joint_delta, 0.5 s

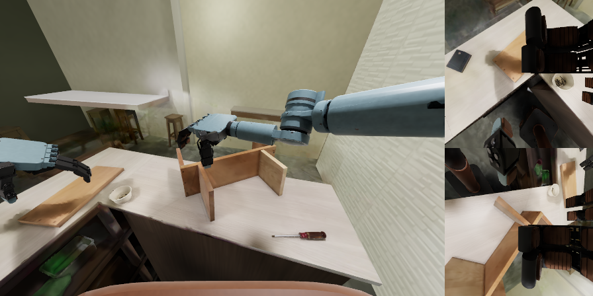R joints 38 103 115 58 -73 -30 46, 445 70 305, 1 0 -100, -85 -53 -1, 115, tips -78 -53 121, -111 -182 110, -87 -196 105, -14 -82 62, 5 -92 53. L joints -135 -33 -126 69 -82 -123 -113, 382 579 228, -22 43 -88, 84 -38 -39, 143, tips -81 48 121, -116 206 91, -91 220 84, -12 82 60, 8 92 54. Torso joints 380. Base. Camera 50 1 561, 86 0 -50, 0 -100 0

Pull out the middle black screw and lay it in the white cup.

R519493503531520498483530t498508503i488481485m489481485r500500500l500500500 L520531513504449514481502i500499501m500499501l500500500 B500500499
